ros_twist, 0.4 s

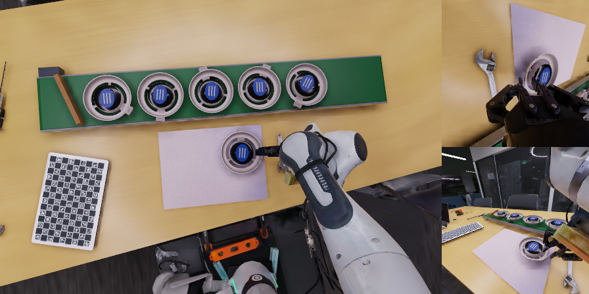R 474 -57 39, 2 46 -89, 6 88 46, 32. Camera 459 171 893, 5 -10 -99, -8 -99 9

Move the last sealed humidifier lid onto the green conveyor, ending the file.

twist: {linear: {x: 0.002, y: -0.001, z: -0.001}, angular: {x: 0.00, y: 0.00, z: 0.00}}
gripper: {position: 0.000}
